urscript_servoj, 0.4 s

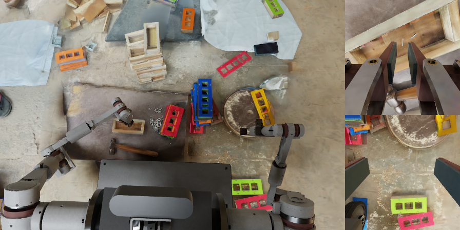R joints 114 -72 -82 -117 21 127 2, 393 -399 282, 26 0 -97, 0 -100 0, 78. L joints -114 -76 148 -85 -28 88 -27, 483 237 63, -1 0 -100, -44 -90 0, 15. Camera 36 -44 1443, 35 2 -94, 4 -100 -1
servoj([1.9856, -1.2565, -1.4377, -2.0453, 0.3592, 2.2125, 0.0356]) # right
rq_move(0) # right
servoj([-1.9892, -1.3302, 2.5811, -1.4834, -0.4861, 1.5292, -0.4704]) # left
rq_move(205) # left

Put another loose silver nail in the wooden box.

servoj([-2.1364, -1.3645, 2.6786, -1.2763, -0.6033, 1.4142, -0.7905]) # left
rq_move(202) # left
